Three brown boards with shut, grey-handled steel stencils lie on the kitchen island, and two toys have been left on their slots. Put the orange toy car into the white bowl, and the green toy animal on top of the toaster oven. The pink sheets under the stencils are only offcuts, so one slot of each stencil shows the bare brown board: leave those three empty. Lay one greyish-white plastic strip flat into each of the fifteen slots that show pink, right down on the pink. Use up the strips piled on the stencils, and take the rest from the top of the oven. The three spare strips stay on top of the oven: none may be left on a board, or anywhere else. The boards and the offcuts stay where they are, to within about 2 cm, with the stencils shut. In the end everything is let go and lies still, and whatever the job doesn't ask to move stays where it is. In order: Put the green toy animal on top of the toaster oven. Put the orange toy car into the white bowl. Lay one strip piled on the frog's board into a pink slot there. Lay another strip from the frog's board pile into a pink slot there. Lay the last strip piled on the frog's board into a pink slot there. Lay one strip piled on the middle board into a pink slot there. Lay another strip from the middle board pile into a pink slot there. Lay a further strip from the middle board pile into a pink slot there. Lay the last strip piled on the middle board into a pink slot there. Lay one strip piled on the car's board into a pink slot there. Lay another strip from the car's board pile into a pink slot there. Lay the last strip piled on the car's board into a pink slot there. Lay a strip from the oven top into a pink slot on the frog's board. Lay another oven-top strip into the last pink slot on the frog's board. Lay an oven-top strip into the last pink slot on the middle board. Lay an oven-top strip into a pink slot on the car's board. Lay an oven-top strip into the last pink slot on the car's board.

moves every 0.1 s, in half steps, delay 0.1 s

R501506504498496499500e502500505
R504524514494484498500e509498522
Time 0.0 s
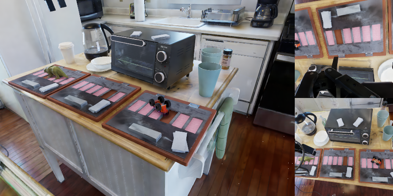C531 R423517431517598493427517566088e372434323

R506552532487468495500e522496548
R508586551480446495500e535498577
R508620570474426495500e552500607
R499650584470410500500e570508630
R484670596468396506500e587518642
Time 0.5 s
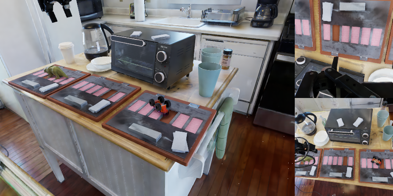C531 R422529437522597489413524543088e376434332

R463682603470386515500e599532648
R436684607473380523500e610544648
R411676607480378529500e618558638
R392658605488380536500e624566620
R383632602497388539500e622572601
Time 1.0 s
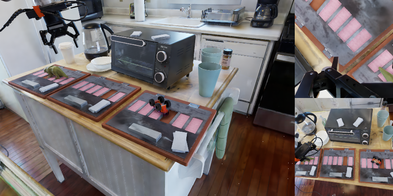C531 R411562452522597488406517470088e391439355

R381604595505400540500e615574584
R389576585509414537500e600570566
R408550570511432531500e582560549
R437528555511452523500e561546531
R468512538508472513500e538528517
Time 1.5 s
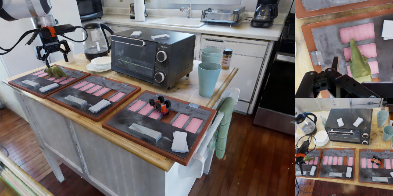C531 R389580464505600497436500424088e408450369

R489500526506486508500
R500494519505492504500
R503492516504494501500
R504494512
R505494510
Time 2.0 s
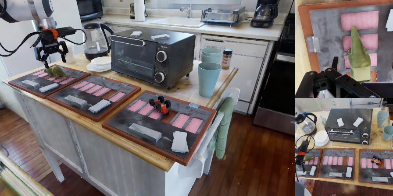C531 R386582467500600498442499419088e412453371

R504496508
R502498505
hold
hold
hold
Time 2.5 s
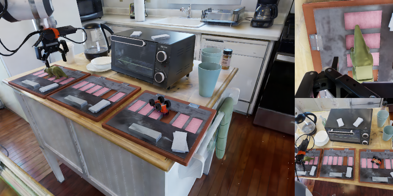C531 R387581468500600500443500418088e412453371

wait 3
R494506504500488500500
R486512510500476500500
R483526511500474500500
R481534513500478500500
R483538511500482500500
R485536512500486500500
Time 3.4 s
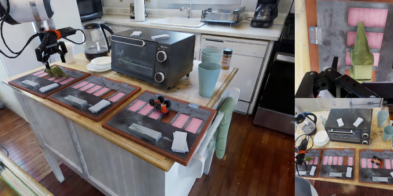C531 R385584469500600500454500411088e414455373

R490532511500490500500
R494524511498494499500
R497522508
R500522506
R502524505
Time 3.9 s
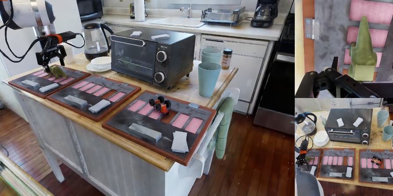C531 R383588470498600500458499409088e416458375

R502522505
R502518505501500496460
R501512504501500496460
R501508504501500496460
R501506503499500496460
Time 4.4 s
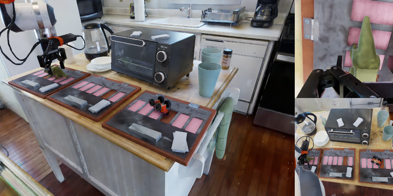C531 R383590470498600500459499409072e416460377

R501506503499502496460
R501504503499502496460
R501502503501502498460
R502498501501502498460
R503498497501502498460
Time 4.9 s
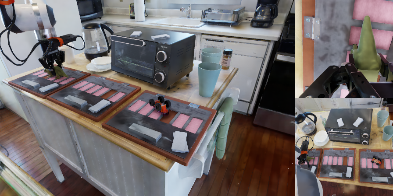C531 R383591471499600500460500408042e415460378

R503498497500502500460
R503498497
R503498497
R503498497
R501500496
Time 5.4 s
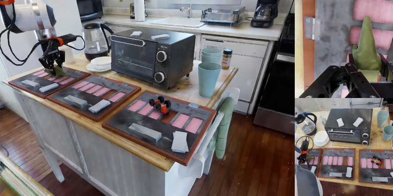C531 R383591471500600500459500409042e415460377

R501500496
R501500496
R499500496
R499482496
R499462496
R507422492
R513386486
R529362472496510499490
R543354462497520497490
R555356451495532496490
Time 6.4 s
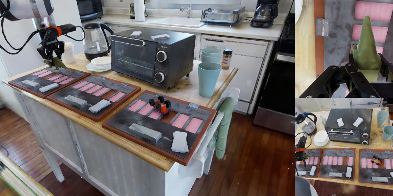C531 R384580473499600502456501410042e413455373

R559362446494540498490
R566368444494546498490
R567372445495548496490
R575382454495550496490
R579390461495552496490
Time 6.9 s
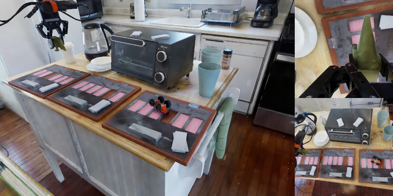C531 R397553467498600502431500428042e403441356

R582408477495554496490
R578420493496554499490
R575436509497554501490
R574448519496554505490
R575462528496554507490
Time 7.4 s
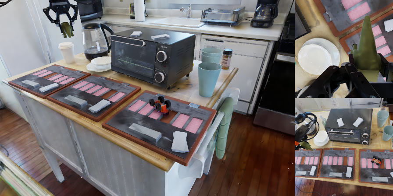C531 R413539465503600502410504456042e395438350

R574474538496554507490
R570488547497554509490
R569498553497554509490
R570504556497554509490
R570506556497554509490
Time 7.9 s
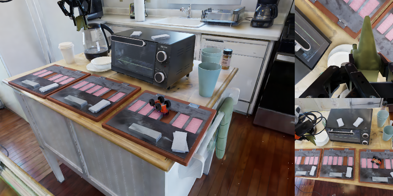C531 R428534470504600502401504491042e403441354

R572506556497554509490
R574506555495554509490
R577506554495554509490
R577508554495554509490
R577512554495554509490
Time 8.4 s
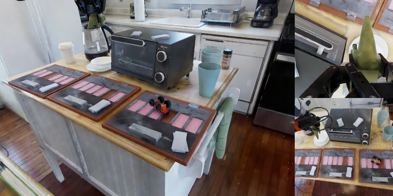C531 R441533478503600503403502526042e413447361

R579514552495554509490
R581516553495556509490
R581518553494556506490
R584522552494544506490
R582526551494530506490
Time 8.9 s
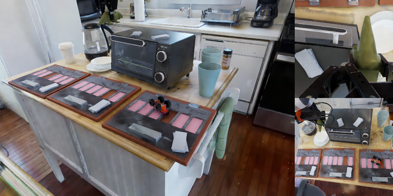C531 R455532487503600503418501557042e419456370

R582534549493518508490
R580540544493510508490
R566542535493506508490
R554550527493502508490
R545554517493500508490
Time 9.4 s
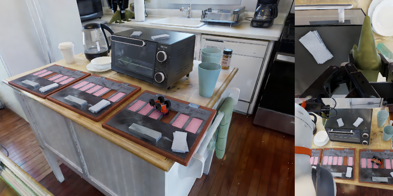C531 R467532495503600503424501565042e423469381

R541554510493498508490
R539554505494498506490
R536552500494498506490
R530546493494498506490
R525546489492498506490
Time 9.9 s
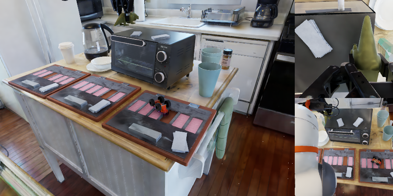C531 R471536499502600503425500566042e423478387

R520548486492498506490
R518552483492498506490
R517554482492496506490
R517550481492498506490
R518544483492498504490
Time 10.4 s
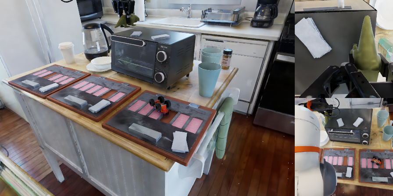C531 R472538500502600503425499566042e423480388

R518540483492498504490
R518538483492498504490
R518538483492498504490
R518538483494498504490
R516534484494498504490
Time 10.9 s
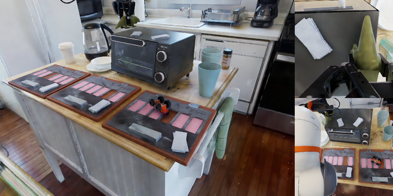C531 R472540499502600502425500566042e424481389

R510524489496498505490
R505510491
R501498496
R496496499
R496496501
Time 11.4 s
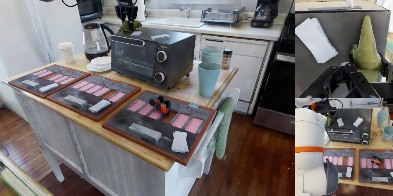C531 R475544498500600499424501565042e425484389

R494496500
R496498501
hold
hold
hold
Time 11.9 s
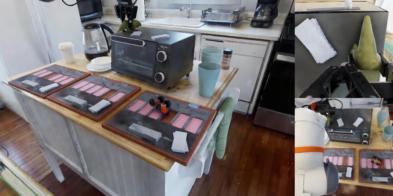C531 R474544498499600500424500565042e425484389

hold
R499500497499500497526
R499500497499500497526
R499500497498500499526
R499500497500500500519
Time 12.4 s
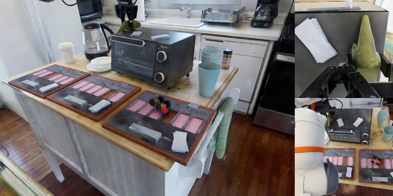C531 R474543498500600500424500565052e425484389

R499486497500500500511
R498472499
R497434490500500500521
R496398482500500500521
R488390460501500498519
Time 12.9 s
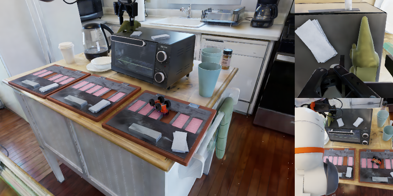C531 R474540497499600500424500565074e425483389

R484414465501500498510
R475428443
R469458418
R464476401
R462490388
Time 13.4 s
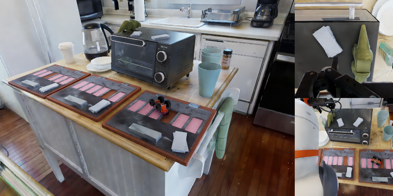C531 R472526492500600501423500564089e424473383

R460500381
R457506378499508497500
R457508378499512497500
R457506378499526497500
R460502381499538496500
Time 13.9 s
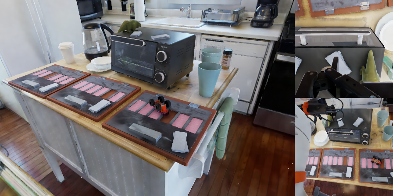C531 R466525473498600499423499564089e421453363

R466500383501546496500
R469500386504550495500
R481504388504552495500
R493508390504554493500
R510516398504554493500
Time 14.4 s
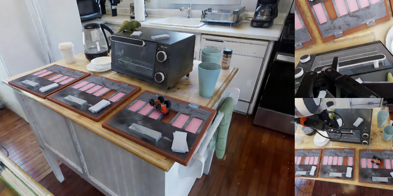C531 R461527454497600497441501581089e408441351

R524522405506554494500
R537528417506554494500
R546532427508554494500
R553534438508552494500
R555536445508552494500
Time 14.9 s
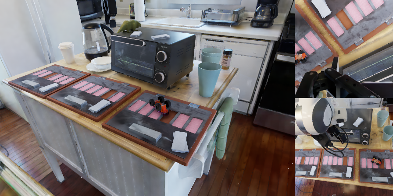C531 R465533437498600496465503594089e399437345

R555534449508552496500
R557534452508552496500
R559532452508552496500
R560534455508552494500
R564538456508552496500
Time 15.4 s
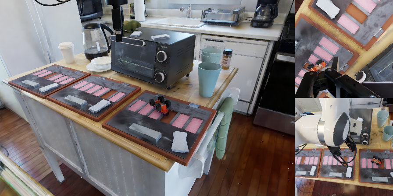C531 R476544423498600496497504600089e400437343

R565540457508550496500
R567542458508550496500
R569544458506550496500
R572544457506550496500
R572546457506550496500
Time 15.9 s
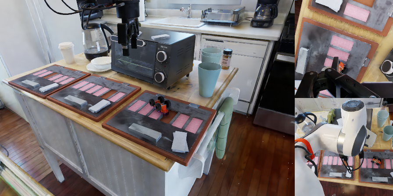C531 R486553411498600497526503596089e404438341

R574546458504550495500
R574546458504550495500
R574546458504550495500
R574546458504550495500
R574548458504550495500
